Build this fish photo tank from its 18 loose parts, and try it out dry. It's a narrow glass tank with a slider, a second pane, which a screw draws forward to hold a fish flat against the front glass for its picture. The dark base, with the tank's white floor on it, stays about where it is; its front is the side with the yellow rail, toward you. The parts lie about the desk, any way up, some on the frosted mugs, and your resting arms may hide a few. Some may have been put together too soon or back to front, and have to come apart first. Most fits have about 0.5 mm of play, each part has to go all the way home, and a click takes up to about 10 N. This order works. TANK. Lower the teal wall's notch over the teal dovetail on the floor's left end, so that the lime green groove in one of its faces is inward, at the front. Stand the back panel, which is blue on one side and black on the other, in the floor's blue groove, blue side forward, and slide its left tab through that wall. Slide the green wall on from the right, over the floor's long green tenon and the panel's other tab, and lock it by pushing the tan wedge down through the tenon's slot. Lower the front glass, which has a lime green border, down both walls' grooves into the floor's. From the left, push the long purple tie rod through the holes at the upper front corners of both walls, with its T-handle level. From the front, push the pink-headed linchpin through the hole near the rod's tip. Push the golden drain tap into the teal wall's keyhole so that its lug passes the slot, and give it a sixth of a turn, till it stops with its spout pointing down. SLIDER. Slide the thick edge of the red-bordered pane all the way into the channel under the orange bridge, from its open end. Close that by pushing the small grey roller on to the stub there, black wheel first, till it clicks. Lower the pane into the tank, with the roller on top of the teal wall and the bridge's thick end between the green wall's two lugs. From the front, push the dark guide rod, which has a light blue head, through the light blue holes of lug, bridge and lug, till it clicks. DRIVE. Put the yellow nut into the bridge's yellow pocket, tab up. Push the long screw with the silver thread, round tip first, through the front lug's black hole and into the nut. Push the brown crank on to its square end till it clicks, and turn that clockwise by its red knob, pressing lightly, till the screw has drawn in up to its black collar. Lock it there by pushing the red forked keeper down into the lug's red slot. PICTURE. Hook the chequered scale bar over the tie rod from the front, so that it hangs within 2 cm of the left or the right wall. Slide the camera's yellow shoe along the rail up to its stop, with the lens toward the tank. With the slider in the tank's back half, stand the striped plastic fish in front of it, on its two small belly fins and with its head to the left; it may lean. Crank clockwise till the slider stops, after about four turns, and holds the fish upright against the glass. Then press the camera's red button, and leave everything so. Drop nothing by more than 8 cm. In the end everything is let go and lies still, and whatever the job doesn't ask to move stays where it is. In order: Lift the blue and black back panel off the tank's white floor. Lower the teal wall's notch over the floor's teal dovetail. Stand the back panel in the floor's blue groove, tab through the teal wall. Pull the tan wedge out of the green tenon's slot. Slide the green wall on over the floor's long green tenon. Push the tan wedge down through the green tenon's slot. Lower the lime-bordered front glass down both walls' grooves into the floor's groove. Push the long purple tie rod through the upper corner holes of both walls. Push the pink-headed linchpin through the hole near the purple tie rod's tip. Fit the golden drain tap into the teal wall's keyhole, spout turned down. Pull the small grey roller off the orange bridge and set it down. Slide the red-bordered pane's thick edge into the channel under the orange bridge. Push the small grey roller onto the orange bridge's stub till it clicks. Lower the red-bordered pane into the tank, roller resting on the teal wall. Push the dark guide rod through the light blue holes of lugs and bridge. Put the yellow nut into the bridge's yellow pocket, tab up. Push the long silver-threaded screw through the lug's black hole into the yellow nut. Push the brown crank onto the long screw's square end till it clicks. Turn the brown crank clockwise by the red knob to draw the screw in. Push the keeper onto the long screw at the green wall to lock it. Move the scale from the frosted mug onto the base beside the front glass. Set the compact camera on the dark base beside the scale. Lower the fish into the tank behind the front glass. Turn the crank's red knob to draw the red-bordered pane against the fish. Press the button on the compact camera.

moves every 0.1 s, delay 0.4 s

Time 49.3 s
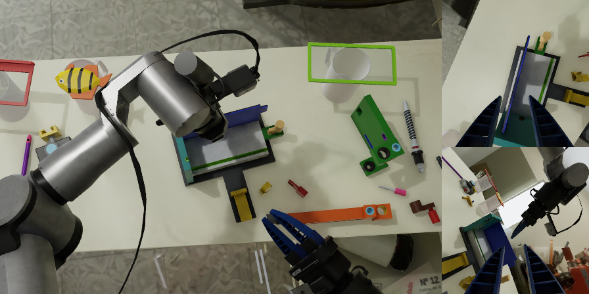C574 R519737287428493569536411529029e580708180 L499748337527593524556505417041e434684275

L532516496506488493500
L527514495505490494500
L518510497503493496500
L515508495502497497500
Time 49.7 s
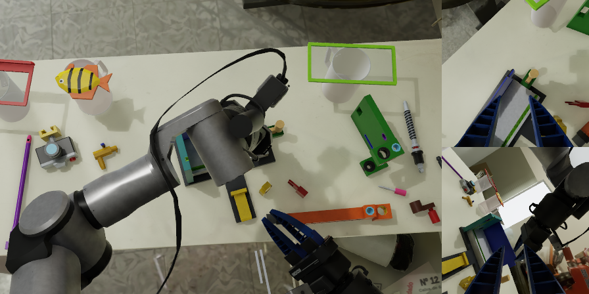C574 R519737287428493569536411529029e580708180 L517753336528586543579505439041e443695271

L507504498
L505503496e500497503
L504500498e499496504
hold
